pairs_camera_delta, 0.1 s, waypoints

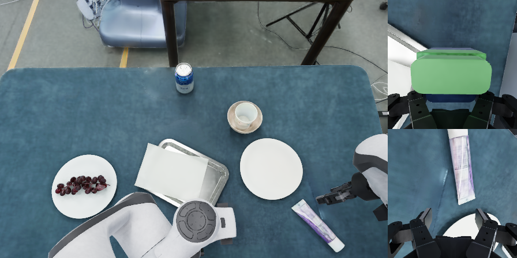R 394 196 781, -38 42 82, -84 22 -50, 64. L 8 281 755, 1 38 92, 8 92 -38, 61. Camera 882, -1 -38 -92

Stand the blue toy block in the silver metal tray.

R: position x=-4 y=+82 z=-37 rotation rx=+7.1 ry=+15.3 rz=-21.4 grip=-1 | L: position x=-43 y=-125 z=+46 rotation rx=-0.2 ry=+0.0 rz=-0.1 grip=-40
